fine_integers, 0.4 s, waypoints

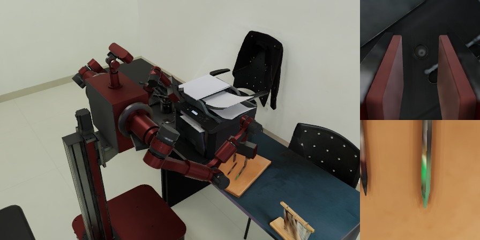R 532 -363 116, 4 2 -100, 37 -93 0, 60. L 501 146 290, 58 -12 -81, -51 -82 -25, 14. Camera -544 -1269 1334, 48 67 -56, 81 -59 0
53205,-36287,11589,-30752,-5938,-718,6027,50110,14595,29030,-27774,9076,-9429,1449

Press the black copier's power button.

53202,-36277,11584,-30754,-5943,-716,5902,45753,14749,32850,-27745,9126,-9515,5956
